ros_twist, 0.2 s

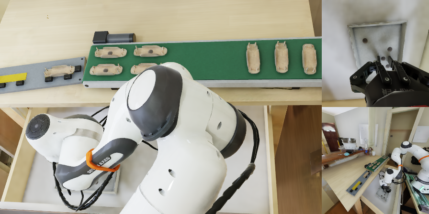R 406 159 -193, 0 0 -100, -94 35 0, 31. Camera -48 -193 848, 52 6 -85, -17 -97 -17

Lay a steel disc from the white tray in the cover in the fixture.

twist: {linear: {x: 0.001, y: -0.001, z: 0.002}, angular: {x: 0.00, y: 0.00, z: 0.00}}
gripper: {position: 0.005}
